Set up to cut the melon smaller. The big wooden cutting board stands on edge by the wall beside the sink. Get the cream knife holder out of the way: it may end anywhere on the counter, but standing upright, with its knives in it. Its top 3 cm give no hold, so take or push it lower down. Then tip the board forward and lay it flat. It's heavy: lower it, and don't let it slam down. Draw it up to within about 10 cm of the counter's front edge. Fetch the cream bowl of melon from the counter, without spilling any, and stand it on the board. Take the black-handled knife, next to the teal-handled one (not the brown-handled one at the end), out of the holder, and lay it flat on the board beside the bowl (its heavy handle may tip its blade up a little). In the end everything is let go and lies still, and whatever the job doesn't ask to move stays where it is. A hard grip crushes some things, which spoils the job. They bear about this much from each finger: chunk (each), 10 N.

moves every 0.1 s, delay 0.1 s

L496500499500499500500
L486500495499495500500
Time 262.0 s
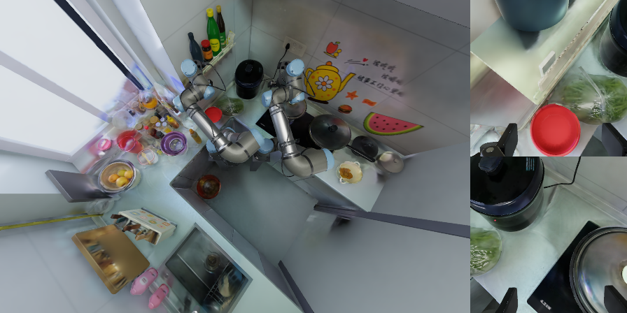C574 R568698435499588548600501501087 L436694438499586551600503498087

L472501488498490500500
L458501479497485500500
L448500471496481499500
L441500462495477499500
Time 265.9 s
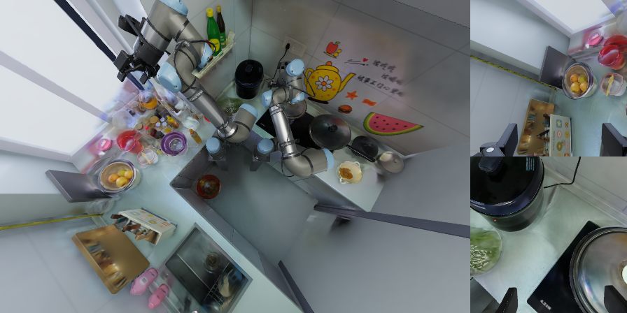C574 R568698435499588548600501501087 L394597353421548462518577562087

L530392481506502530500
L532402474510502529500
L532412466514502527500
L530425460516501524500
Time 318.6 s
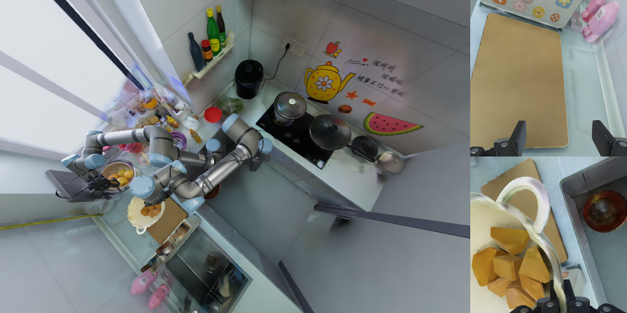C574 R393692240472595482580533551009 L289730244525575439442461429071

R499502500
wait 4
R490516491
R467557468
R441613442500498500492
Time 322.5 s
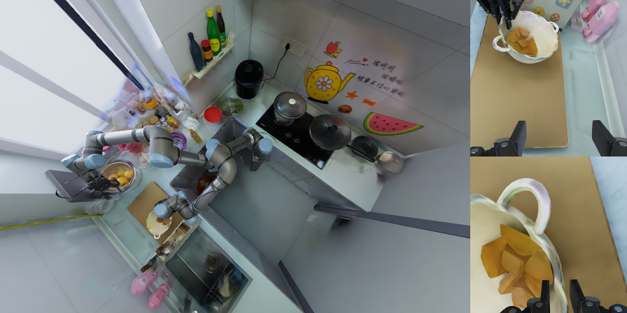C574 R364780209473595482577533554029 L289730244525575439442461429071

R504484503500500500517
R504484503500500500510
R504483503
R505484503
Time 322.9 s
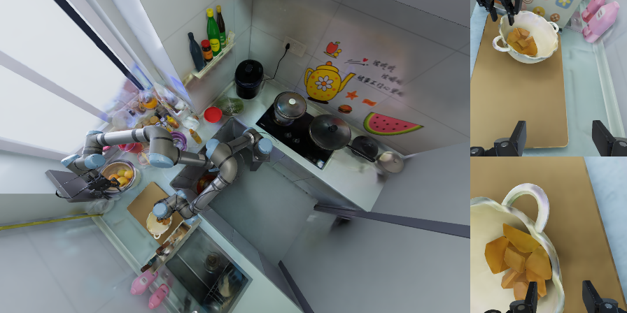C574 R365776210473595482577532554050 L289730244525575439442461429071

R505482503
R505483503
R504489502
R503494501
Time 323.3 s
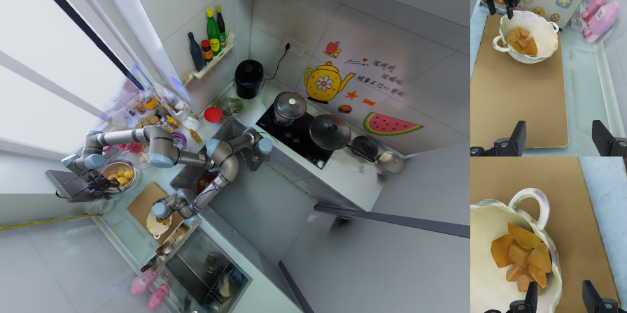C574 R366770211473595482577533554050 L289730244525575439442461429071

R501498500
R501498500
R500498500
hold
hold
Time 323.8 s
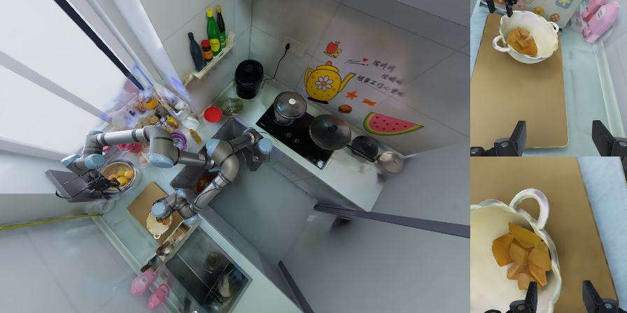C574 R367769211473595482577533554050 L289730244525575439442461429071

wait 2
R502494499500498500500
R508480495501493502500
R516459490503485505500
R525439486504477508500
R533426486505471510500
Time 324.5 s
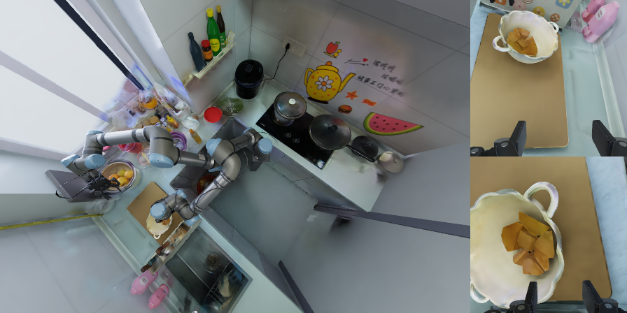C574 R371760209472594480569534564050 L289730244525575439442461429071

R540417487506468512500
R546412489507466513500
R548412493507466514500
R549417497507467514500
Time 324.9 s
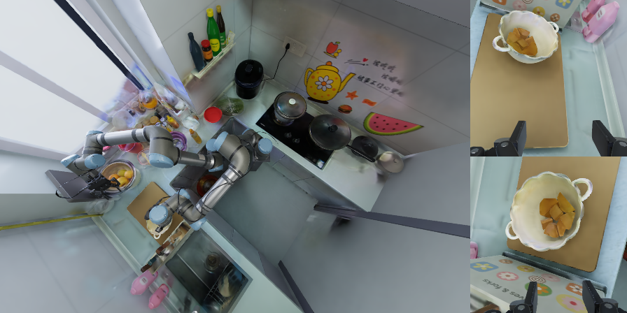C574 R385729205467591474533537587050 L289730244525575439442461429071

R546426500506470513500
R541438503506474511500
R531454504505480509500
R521472503503488506500
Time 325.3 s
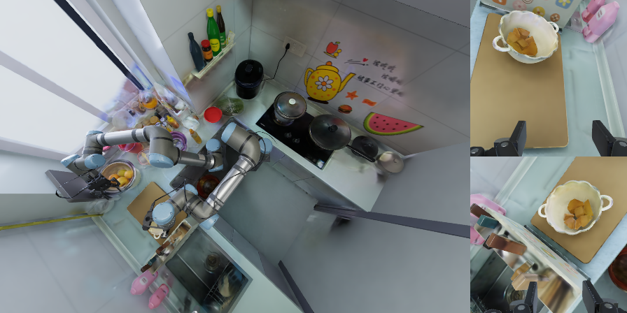C574 R401703205464587468493532594050 L289730244525575439442461429071

R509489501501495503500
R502498500
hold
hold
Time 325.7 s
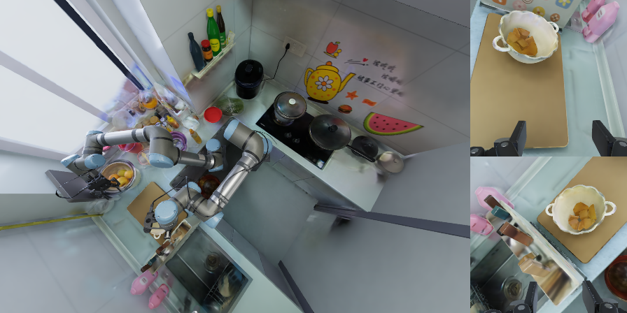C574 R405698206463586466485531594050 L289730244525575439442461429071

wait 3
L509501486498497498500
L534504450492492493500
L570507403485486486500
L605509368480482480500
L576507409487487486500
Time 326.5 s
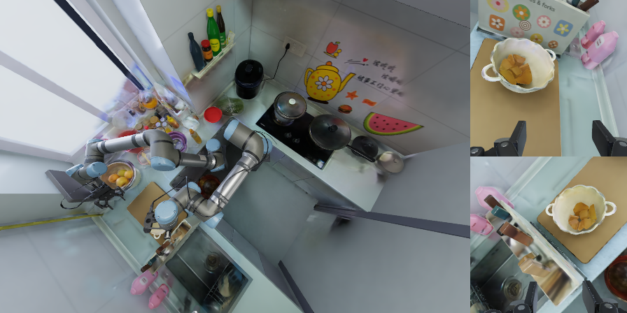C574 R405698206463586466485530594050 L305731222540564434446458427071

L587504409486488484500
L601503405486489481500
L590502417488490483500
L578502435491493485500
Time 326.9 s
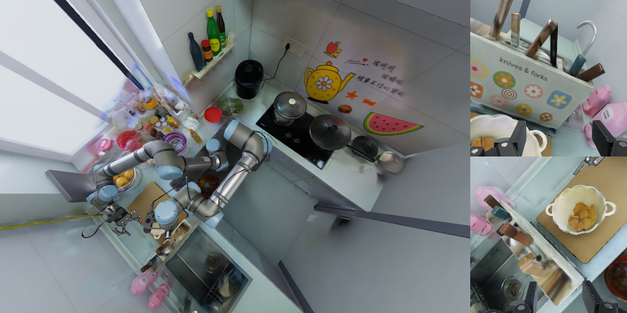C574 R405698206463586466485530594050 L341732187563539433448457426071

L571502445493495486500
L572503445493495486500
L532503477497498494500
L508503495
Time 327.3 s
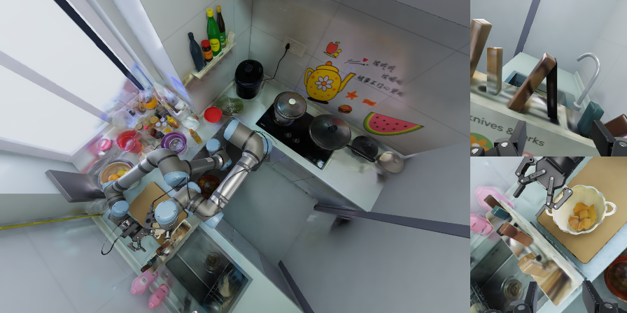C574 R405698206463586466485530594050 L366732168572523434446459427071

hold
hold
hold
L505500499500500500482
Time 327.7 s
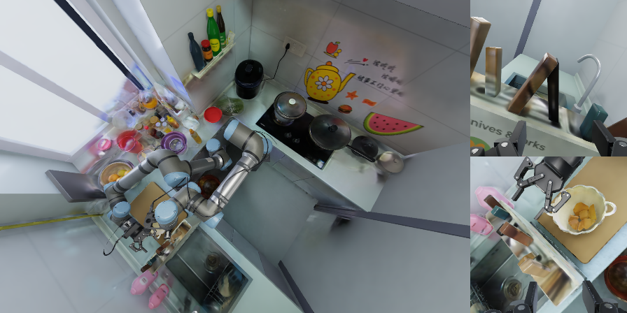C574 R405698206463586466485530594050 L367733168572522434446459427071

L509501498500500500482
L511502494500500500465
L510503492500500500481
L510503490500500500477
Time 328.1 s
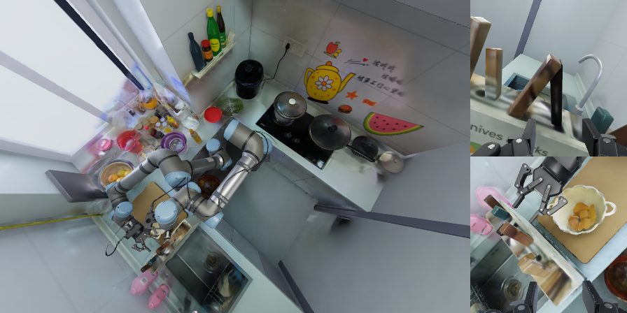C574 R405698206463586466485530594050 L369733167572522434446459427044

L511503490500500500493
L512503489500500500494
L512503489
L508502493
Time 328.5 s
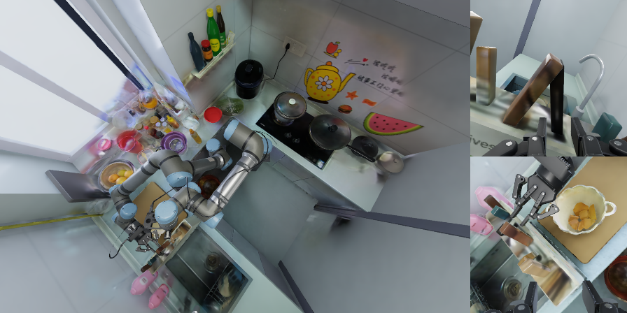C574 R405698206463586466485530594050 L373734163572522434446459427029

L508502493
L509502492
L512503489
L511503489
